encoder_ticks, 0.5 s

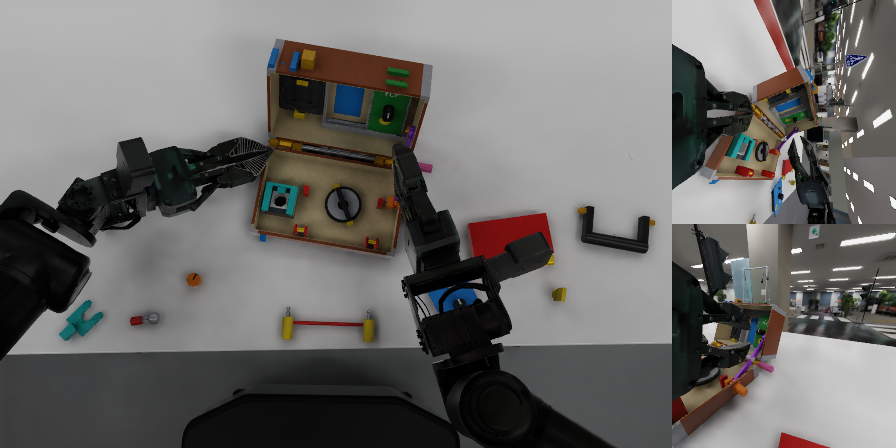R joints -17 -37 58 -110 -122 -41 -13, 529 -92 93, 90 26 -36, -33 -14 -93, 25. L joints -46 36 -80 -52 53 -26 -38, 544 93 36, 40 -86 -32, -91 -42 -1, 0. Camera 303 -1 843, 17 -1 -98, 2 -100 2
1858,1626,2709,802,660,1580,1895,25,1524,2463,1140,1462,2655,1754,1620,0

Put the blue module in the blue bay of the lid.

1838,1461,2720,780,701,1785,1927,25,1527,2467,1133,1458,2652,1766,1626,0
